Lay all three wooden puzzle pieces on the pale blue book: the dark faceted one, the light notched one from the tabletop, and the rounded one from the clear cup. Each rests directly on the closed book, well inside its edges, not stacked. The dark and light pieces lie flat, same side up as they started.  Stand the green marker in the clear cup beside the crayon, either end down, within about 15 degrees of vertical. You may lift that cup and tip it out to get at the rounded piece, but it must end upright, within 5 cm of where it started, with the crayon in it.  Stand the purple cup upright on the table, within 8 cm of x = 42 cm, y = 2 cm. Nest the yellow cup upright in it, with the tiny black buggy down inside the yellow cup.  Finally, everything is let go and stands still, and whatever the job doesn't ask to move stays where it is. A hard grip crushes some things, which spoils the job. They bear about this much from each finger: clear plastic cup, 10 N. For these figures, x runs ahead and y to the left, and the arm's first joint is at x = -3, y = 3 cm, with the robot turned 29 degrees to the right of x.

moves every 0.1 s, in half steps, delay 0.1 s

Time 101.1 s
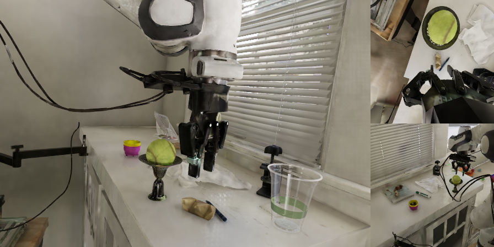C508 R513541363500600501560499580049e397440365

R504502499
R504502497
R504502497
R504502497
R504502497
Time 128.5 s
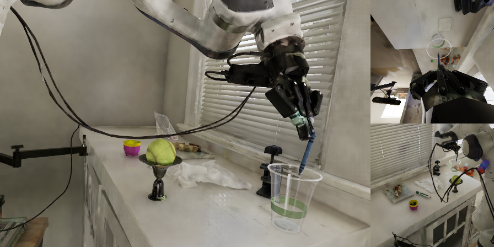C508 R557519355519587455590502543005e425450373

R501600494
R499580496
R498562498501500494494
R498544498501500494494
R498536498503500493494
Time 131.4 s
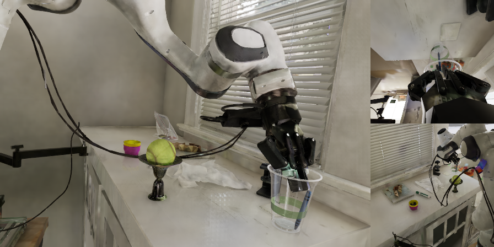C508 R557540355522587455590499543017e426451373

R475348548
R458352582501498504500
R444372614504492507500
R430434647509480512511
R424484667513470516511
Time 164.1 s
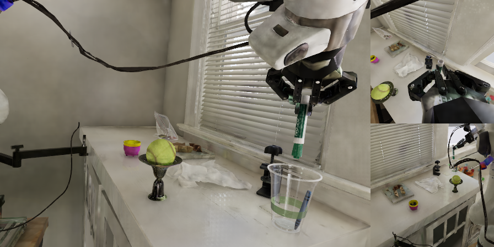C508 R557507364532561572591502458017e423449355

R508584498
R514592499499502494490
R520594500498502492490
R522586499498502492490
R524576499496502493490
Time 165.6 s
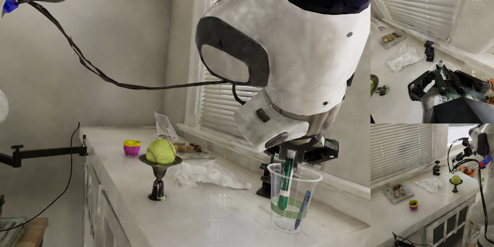C508 R555532364531562572591503458017e427452355

R518510500
R515508501
R510504500
R507500496
R505496497
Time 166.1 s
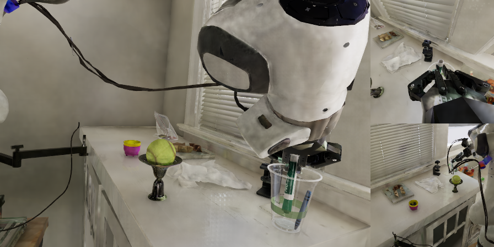C508 R557534365533561572591501458017e428452355

R505494497
R504496497
R502498498
hold
hold
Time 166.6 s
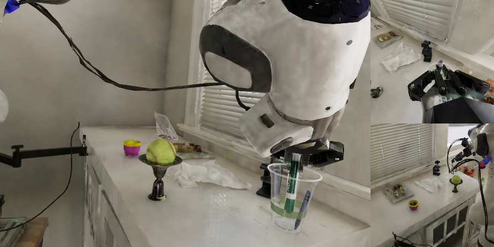C508 R558533364533561572591500458017e429453355

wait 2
R499504504
R499508506
R502514508
R502516508
R504518507
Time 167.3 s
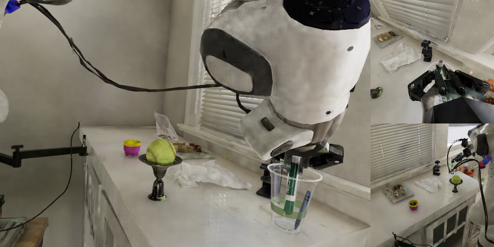C508 R558535365533561572591501458017e429453355

R504518507
R503514505
R504510501
R504506499
R502504500
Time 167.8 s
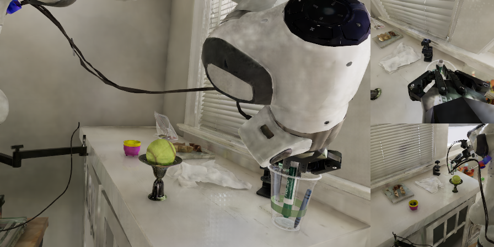C508 R558536366532561573591502458017e430454355

R502504500
R502504500
R502504500
R500504500
R500504500
R498504500
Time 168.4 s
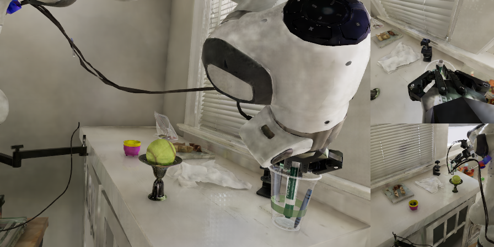C508 R559536366533561572591501458017e430454355

R498504502
R498504502
R498504502
R496504501
R500500500
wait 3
R500500500500500500514
R500500500500500500510
R500500500500500500510
hold
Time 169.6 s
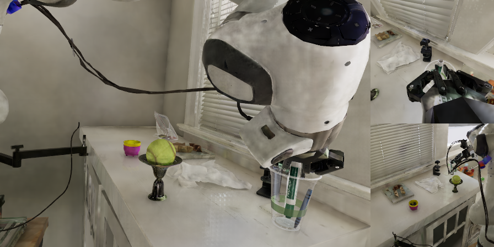C508 R559537366533561572591500458025e430454355

R500496498
R500494498
R499494496
R500494498
R500494498
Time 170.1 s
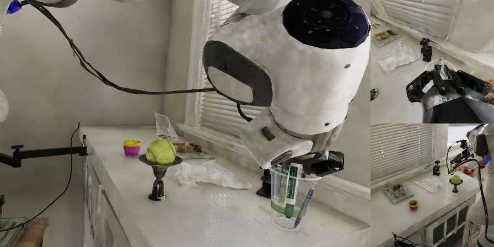C508 R559537366533561572591501458026e430454355

R498494500
R498494502
R494480491
R490466482
R484452473
R479444468
R472432463503498504540
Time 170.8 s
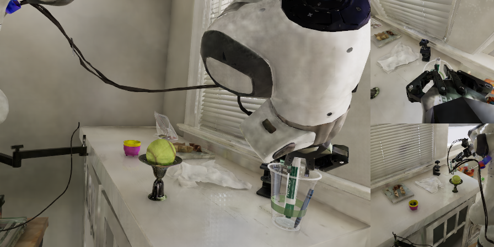C508 R559533363535561571590498457026e429453355

R469424457501498506540
R466420454502498508540
R464418452500498508531
R468432462500498508522
R471448469500498508512
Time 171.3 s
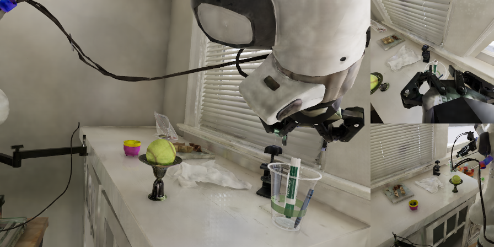C508 R555517355537559572590497457067e424450354

R478474482500498510500
R484492491500498510500
R487504495500498510500
R489508496500498510500
R489508496500498510500
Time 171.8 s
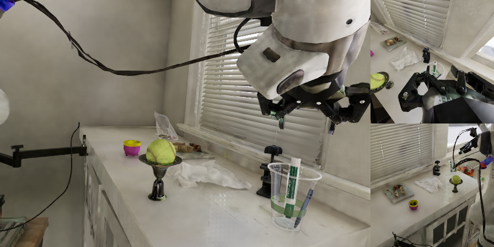C508 R554513353537559572590496457070e422449353

R489508496500498510500
R493506495500498508500
R497502496
hold
R504502499
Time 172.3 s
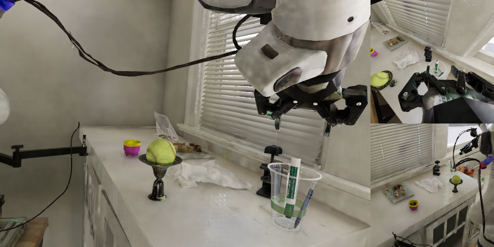C508 R552513352534561572590500457070e422449353

R504502501
R504502501
hold
hold
hold
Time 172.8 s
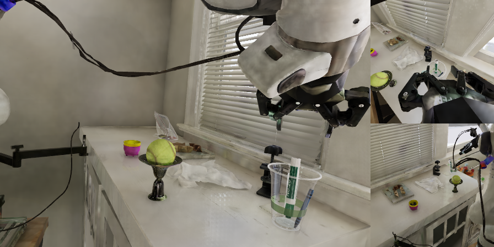C508 R553514352533561572591501458070e423450353

hold
hold
hold
hold
hold
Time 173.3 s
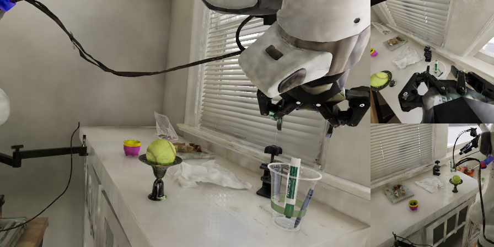C508 R553514352533561572591500458070e423450353

hold
hold
hold
hold
hold
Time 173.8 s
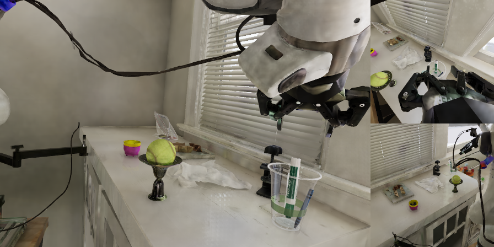C508 R553514352533561572591500458070e423450353

hold
hold
hold
hold
hold
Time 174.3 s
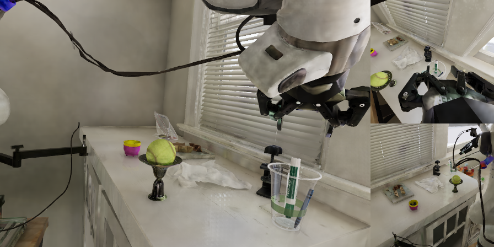C508 R553514352533561572591500458070e423450353

done
